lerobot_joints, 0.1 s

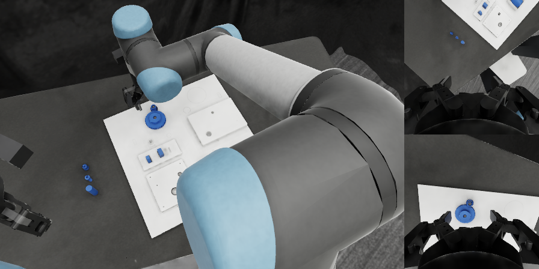R joints -170 -59 90 -122 -90 -8, 624 -1 77, 1 0 -100, 31 -95 0, 85. L joints -205 -117 116 -88 -90 17, 323 247 299, -2 0 -100, -66 -75 1, 85. Camera 161 -8 774, 41 -13 -90, -28 -96 0
{"right_j1.pos": -169.7, "right_j2.pos": -58.7, "right_j3.pos": 90.3, "right_j4.pos": -122.3, "right_j5.pos": -90.1, "right_j6.pos": -7.7, "right_grip.pos": 100, "left_j1.pos": -204.6, "left_j2.pos": -116.8, "left_j3.pos": 116.5, "left_j4.pos": -88.4, "left_j5.pos": -90.4, "left_j6.pos": 16.6, "left_grip.pos": 100}

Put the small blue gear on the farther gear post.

{"right_j1.pos": -171.8, "right_j2.pos": -69.1, "right_j3.pos": 98.1, "right_j4.pos": -119.4, "right_j5.pos": -90.0, "right_j6.pos": -6.9, "right_grip.pos": 100, "left_j1.pos": -204.6, "left_j2.pos": -116.8, "left_j3.pos": 116.5, "left_j4.pos": -88.4, "left_j5.pos": -90.4, "left_j6.pos": 16.6, "left_grip.pos": 100}
